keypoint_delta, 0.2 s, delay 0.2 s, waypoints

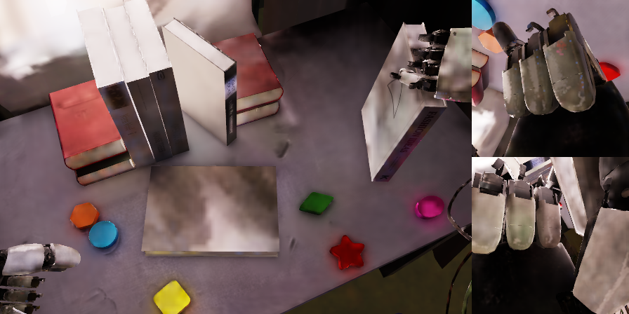R 287 491 405, -27 94 20, 96 28 -5, 33, tips 39 102 72, 42 43 77, 25 77 8, 41 75 -4, 54 73 -18. L -268 631 148, 62 43 66, -57 82 0, 53, tips 35 -110 79, 35 -32 82, 24 -73 13, 39 -71 1, 54 -71 -12. Camera 738, 0 88 47, 100 0 0

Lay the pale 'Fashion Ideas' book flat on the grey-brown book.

R405491541521499521474492503 L499501500499502501504494499t500501500i500499500
